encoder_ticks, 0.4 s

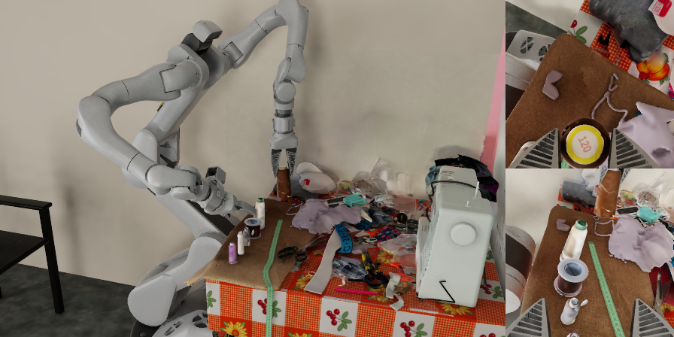R joints -128 -60 45 -111 22 32 58, 230 -251 162, 20 77 -60, 97 -6 26, 87. L joints -83 6 133 -121 27 -46 -24, 287 66 198, -3 14 -99, 89 45 4, 52. Base. Camera 735 -1660 865, -29 89 -34, 95 31 0
586,1369,2563,785,2302,2415,2703,87,1107,2113,3563,668,2359,1523,1777,52,0,0,2048

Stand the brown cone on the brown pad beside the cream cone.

586,1369,2563,785,2302,2415,2703,88,1199,1907,3564,836,2170,1493,1732,47,0,0,2048
